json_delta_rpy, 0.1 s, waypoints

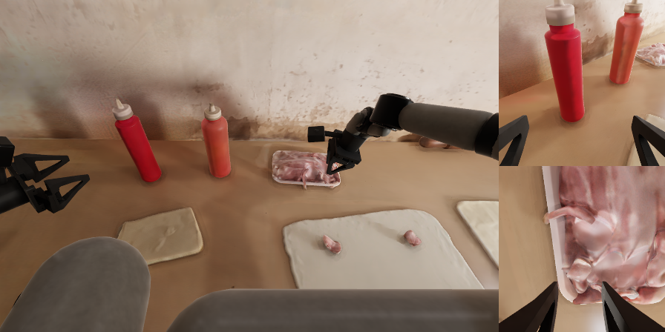R 554 -168 67, 5 26 -97, 99 -17 0, 37. L 431 446 184, 77 -60 -21, -62 -79 -1, 89. Base. Camera 65 61 573, 70 0 -72, 0 -100 0

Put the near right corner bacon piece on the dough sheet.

{"right": {"position": {"x": 1.6, "y": 0.0, "z": -1.3}, "rotation": {"roll": -0.3, "pitch": -0.3, "yaw": -0.3}, "grip": 0.42}, "left": {"position": {"x": 0.0, "y": 0.5, "z": -0.3}, "rotation": {"roll": 0.1, "pitch": 0.1, "yaw": 0.0}}}
